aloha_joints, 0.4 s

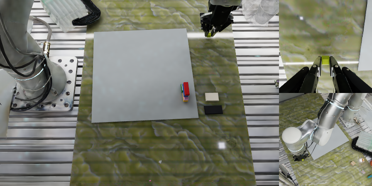R joints 30 -40 -3 97 3 47 116, 630 199 31, -1 -1 -100, -100 1 1, 15. Camera 356 -357 827, 0 36 -93, 100 0 -1
[0.520, -0.698, -0.055, 1.696, 0.052, 0.812, 2.021, 0.15]

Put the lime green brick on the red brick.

[0.507, -0.674, -0.043, 1.686, 0.041, 0.784, 1.974, 0.00]
